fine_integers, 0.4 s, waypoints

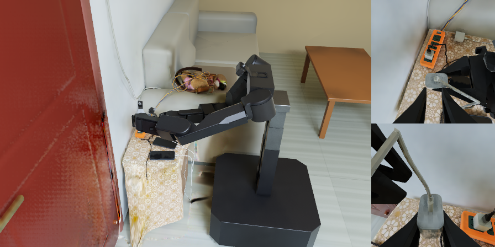R 619 -22 135, 90 23 -36, 25 -97 0, 27. L 621 9 194, 21 -74 -65, -96 -26 -1, 21. Camera 162 1500 1239, 11 -82 -56, -99 -14 0
61907,-2243,13498,-24609,-3088,-16897,2658,62069,906,19390,19582,-14975,9138,2057

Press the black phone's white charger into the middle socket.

61959,-8266,16993,-25212,-1282,-17634,1176,58606,4680,19030,19484,-15015,9080,2666
